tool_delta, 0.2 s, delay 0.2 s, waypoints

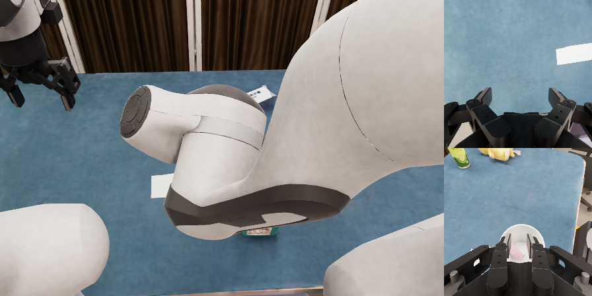R 93 569 418, 59 76 27, 41 0 -91, 25. L -308 465 497, 0 100 -1, 100 0 -8, 85. Camera 747, 2 76 65, 100 -3 0

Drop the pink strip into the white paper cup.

R512501464500500499540 L500499499499501500500
